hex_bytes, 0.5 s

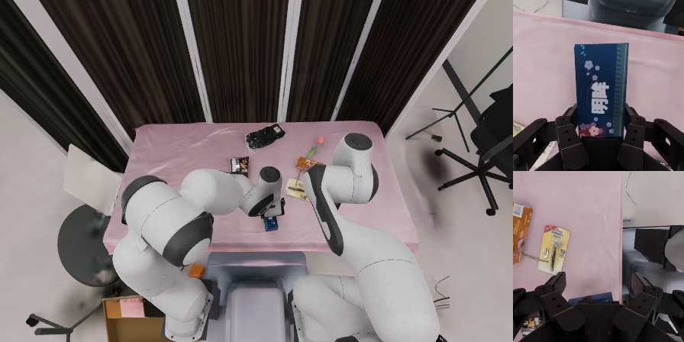R 260 853 404, 0 100 0, -5 0 -100, 85. L 53 1072 440, 2 100 1, -99 2 -16, 53. Camera 1162, 0 86 52, 100 0 0

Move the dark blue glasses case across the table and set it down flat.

8008008008008008000018BE5808E18157F9986D96
